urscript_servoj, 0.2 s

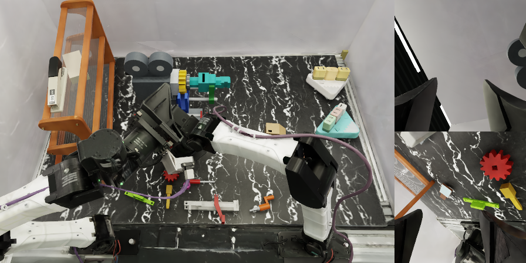R joints 59 110 90 -40 2 103, 229 126 125, 30 40 -87, -63 -60 -49, 75. L joints -68 49 62 -15 -33 116, 209 92 432, 81 -59 -3, 25 39 -89, 58. Camera -172 -4 921, 52 4 -85, 2 -100 -4
servoj([1.0276, 1.9137, 1.5682, -0.7025, 0.0418, 1.7993]) # right
rq_move(38) # right
servoj([-1.1929, 0.8505, 1.0808, -0.2540, -0.5701, 2.0314]) # left
rq_move(88) # left

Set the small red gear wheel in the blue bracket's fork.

servoj([1.0309, 2.1035, 1.8023, -1.0308, 0.0069, 1.8055]) # right
rq_move(35) # right
rq_move(86) # left
